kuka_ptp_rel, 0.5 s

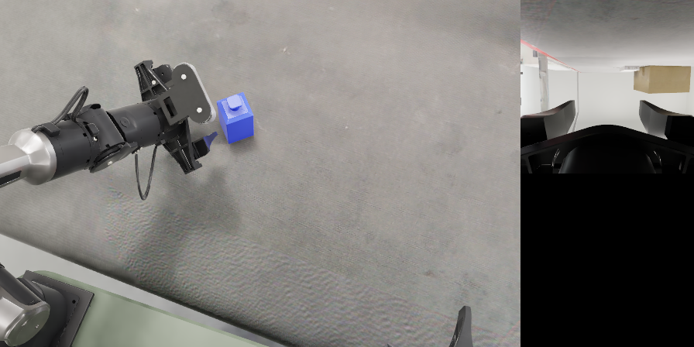R joints 5 0 1 8 18 -8, 177 -276 151, 97 13 -22, -13 99 0, 86. L joints -17 87 -35 24 0 10, 349 196 97, 69 -20 -70, 61 67 41, 86. Camera 8 -33 793, 37 13 -92, 34 -94 0

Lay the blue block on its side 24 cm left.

L: PTP_REL {A1 20.94, A2 8.94, A3 3.78, A4 35.75, A5 -33.75, A6 -30.34}
L: GRIP(85.8)
